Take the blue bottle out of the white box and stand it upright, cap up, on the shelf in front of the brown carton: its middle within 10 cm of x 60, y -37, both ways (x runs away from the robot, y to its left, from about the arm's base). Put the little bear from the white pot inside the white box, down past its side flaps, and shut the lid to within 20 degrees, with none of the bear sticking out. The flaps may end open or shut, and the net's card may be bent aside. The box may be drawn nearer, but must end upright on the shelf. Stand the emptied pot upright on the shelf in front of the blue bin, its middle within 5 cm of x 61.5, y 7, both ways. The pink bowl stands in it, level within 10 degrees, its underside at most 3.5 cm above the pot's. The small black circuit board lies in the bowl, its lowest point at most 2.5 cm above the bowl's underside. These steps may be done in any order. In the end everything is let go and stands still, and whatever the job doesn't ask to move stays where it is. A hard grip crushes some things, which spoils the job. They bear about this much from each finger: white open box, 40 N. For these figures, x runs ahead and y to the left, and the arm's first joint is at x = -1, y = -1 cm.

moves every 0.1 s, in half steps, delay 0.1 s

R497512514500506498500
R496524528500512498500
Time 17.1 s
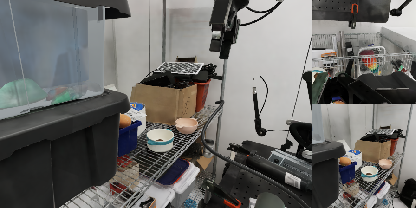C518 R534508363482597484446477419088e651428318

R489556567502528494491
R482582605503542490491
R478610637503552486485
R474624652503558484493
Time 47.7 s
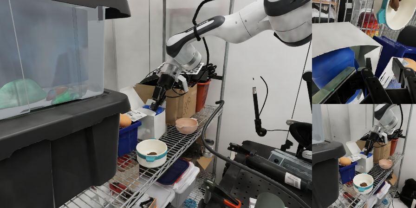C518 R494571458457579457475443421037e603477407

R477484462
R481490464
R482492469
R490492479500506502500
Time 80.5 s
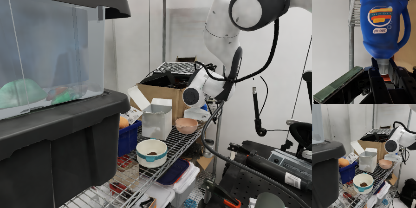C518 R568577511538531587408500540020e566470379

R501542492491498507490e513506519
R503534492491498507490
R504528494494500506490
R505528492492500505519
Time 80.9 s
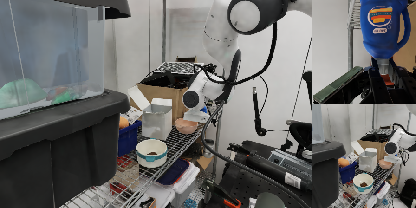C518 R568579511537531587408500539020e566472380

R505528492492500505519
R505524492494500506519
R504516494494500504513
R500508496
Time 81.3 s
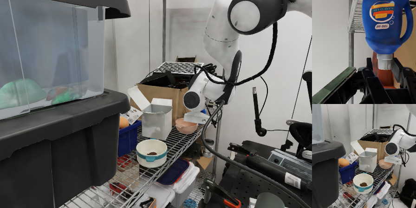C518 R568582510537534587408500539039e566472381

R498502498
R496498498
R498496498
R500496496
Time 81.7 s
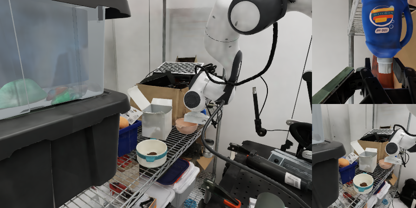C518 R568583510536535586408499539040e567472382

R500496496
R502496496
R502498496
R502498496
R502500496
R502500496
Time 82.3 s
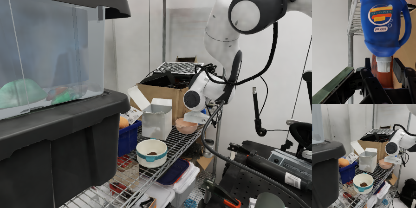C518 R568582510536535586408499539040e567472382

R504500496
R502500496
hold
hold
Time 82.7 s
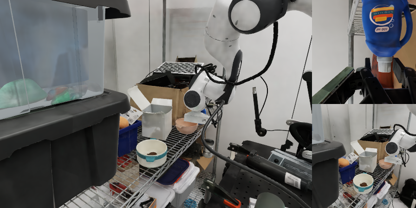C518 R568582510536535586408500539040e567471382

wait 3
R500482496
R499466492
R490438477498498500500
R483416463496496500500
R460436425480486498500
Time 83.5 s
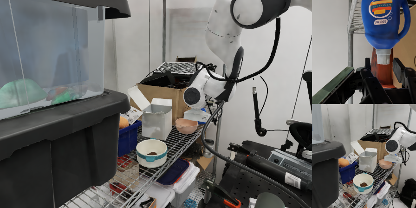C518 R566577508535536586408500538040e569466379

R442464391466478497500
R430492364456472497506
R425506352452470496506
R423514348448470496508e553422462
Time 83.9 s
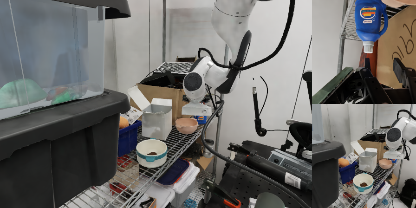C518 R554574492524552582403507523046e573454373

R423516350448472496500e552432470
R423518354448472496506
R422520360448470496500
R422524368448470496506
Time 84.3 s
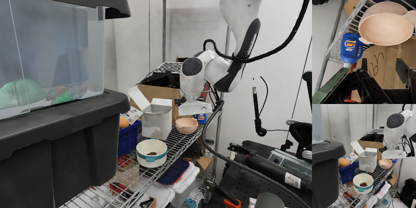C518 R539577469512573567401513504052e579445368

R420526372448470496500
R415532377448470496500
R411536381448470496500
R408540385448470496505
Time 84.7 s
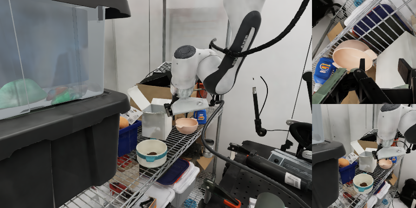C518 R522580448503588547402512482055e583442368

R406544389448470494505
R408548395448472492506
R401552400448472492500
R406556415452478492500
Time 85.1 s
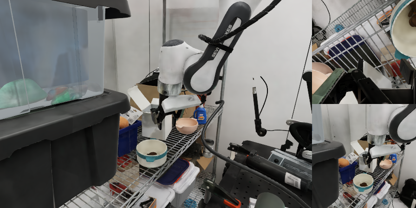C518 R507582429497597523408506461062e584444372

R413560427456482493500
R436556451466488493500
R454552468472494494500e465558537
R477544488483500493500e470544526
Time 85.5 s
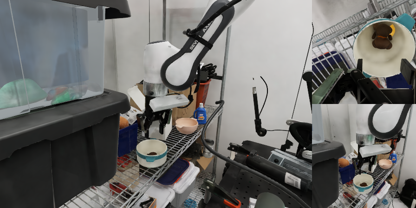C518 R495586418497600506413500450062e582448376

R490538497488504493500
R498532500490506493500
R500528498492506493500
R500526498492508493500
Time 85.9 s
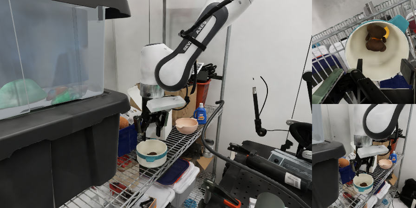C518 R494587418497600504414499449062e581451378

R502526500492508493500
R500524500494506494500
R498520502496504496500
R498512502
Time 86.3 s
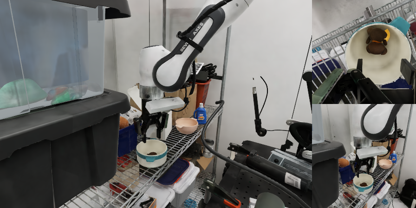C518 R494590417500600500413500451062e580452379

R498504502
R502498504
R504494502
R506496502
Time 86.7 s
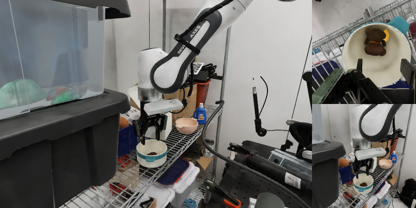C518 R494591417500600500413500451062e579454379

R506496502
R506496500
R504496500
R504494498
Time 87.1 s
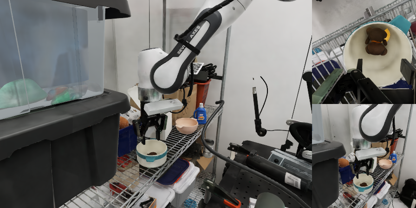C518 R494591418500600500413500451062e579454379

R502494498
R504494498
R504496498
R504498496
R506500496
R504502496
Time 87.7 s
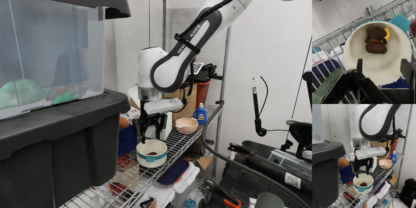C518 R494591418500600500413500451062e579453379

R504500498
hold
hold
hold
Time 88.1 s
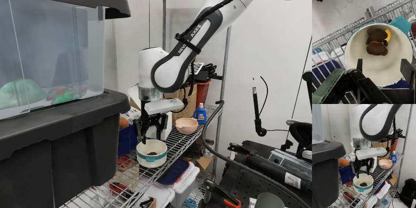C518 R494590417500600500413501452062e579453379

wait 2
R496514500500506500500
R494526502500512500500
R494544500500512502500
R492558499500508502500
R490570499
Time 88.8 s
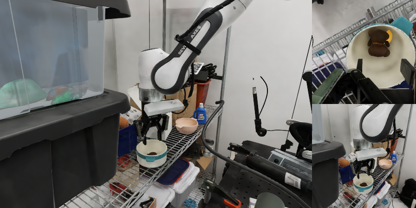C518 R496593417502600501410502456062e578454379

R488576501
R486576503
R484576505
R481564509
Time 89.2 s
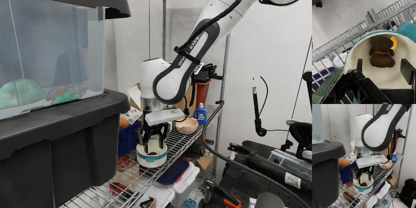C518 R497602416502600499409501458062e576458380

R479556510
R477540512504498504500
R477528514504498504500
R477522514504496504500
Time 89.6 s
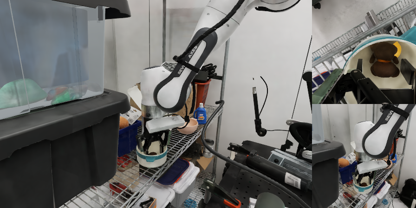C518 R497607415502600499409501458062e574461381

R479518514506496504500
R479518512504496504460
R481518513504496504460
R483518511504498502460
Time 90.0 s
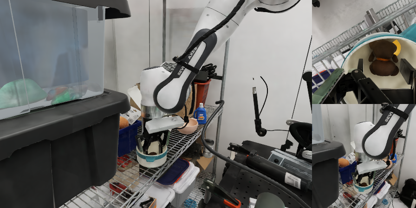C518 R496607416501600500410501457050e574462382

R487514507502500502460
R492508503500500502460
R496504502500500500460
R502506496500500500465
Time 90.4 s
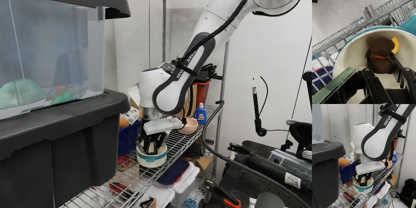C518 R494608418500600501410500457034e573463382

R504506496500500500466
R504506494498500500466
R504506494
R504506494
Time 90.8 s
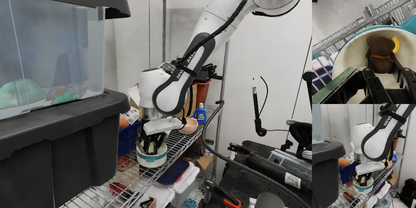C518 R494608418500600501410500457028e573463382

R504504496498500500472
R504504496498500500472
R504504496498500500472
R504504496
R504504496
R504504496
R504504494
R504504496
R504504496
R504504496
R504504494
R504504494
R504504496
R504504496
R504504494
R504488494
R504470496
R504432494
R504394494
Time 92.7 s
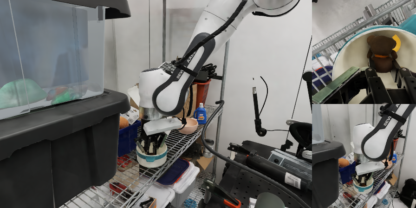C518 R494608418499600501410500457028e574462382

R512360507
R523340516
R541334541496500496490
R551340562494498496490
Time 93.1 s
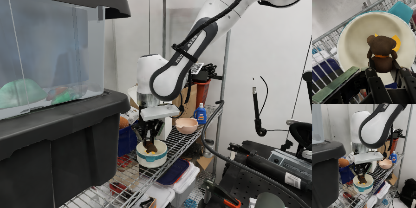C518 R492591423498600503409500458028e578456380

R558348577494494496490
R556356584494492496490
R547370592496484496490
R539384595496476496490
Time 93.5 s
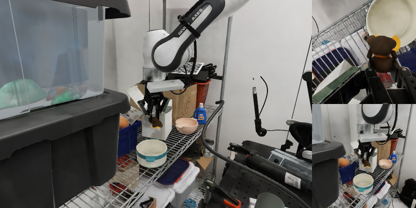C518 R499571439500600505410502457028e586449380

R530406603498460496490
R526426608500448496490e510510521
R519450622504434494490e504528532
R516470634508422495490
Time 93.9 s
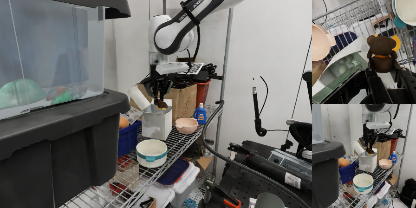C518 R503560458500600509421505439028e589449383

R511488641511418493490
R509498645513418493490
R495514624509436493490
R478526603504454496490
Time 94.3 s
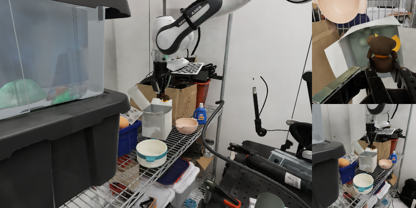C518 R506561479498599516449513415028e588457390

R469526568502470498490
R469520544498482498490
R476502524498488498490
R483486511498492498490
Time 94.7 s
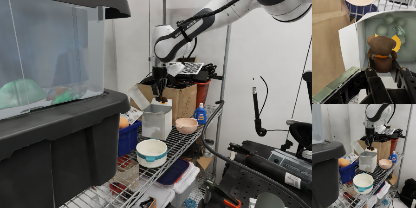C518 R502568488496598517457514411028e586466395

R492476503498492496490
R498474500498494496490
R500474498498494496490
R502476498496494496490
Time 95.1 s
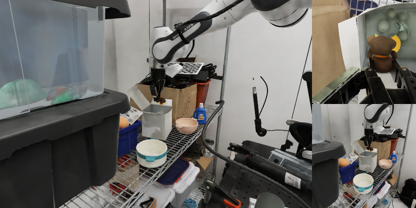C518 R501567488496598518458515411028e585469396

R502480498498494498490
R500486498
R500494496
R502498494
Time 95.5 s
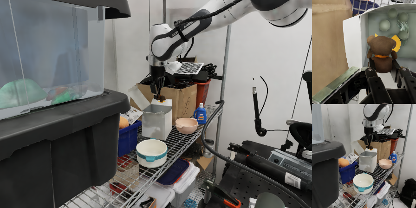C518 R501565489497598517460515409028e585469396

R502498494
R502498496
R502498496
R502498496
R504498496
R504498496
R502500496
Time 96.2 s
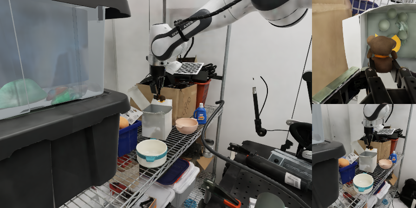C518 R501565489497598517460515409028e585468396

R502500494
R500500494
R500500496
hold
hold
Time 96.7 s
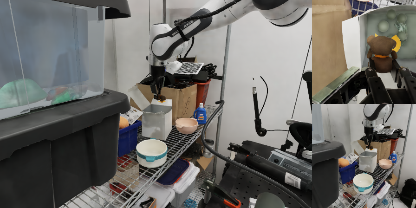C518 R501565488497599517461514409028e585468395

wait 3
R496514502
R494526504
R492544505
R487560509
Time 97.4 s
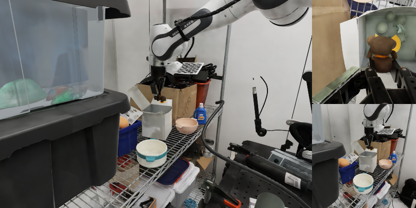C518 R501566487498599516461514409028e585469396

R483570515
R479574518
R476572522
R476568528
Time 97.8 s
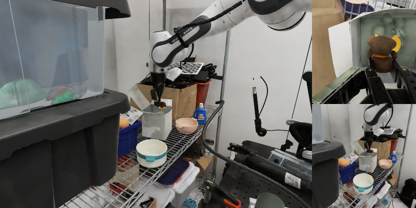C518 R501575486497599513461511409028e584472397

R476556530506502500490
R476548530508502501490
R478532530508500501490
R480522529508500499490
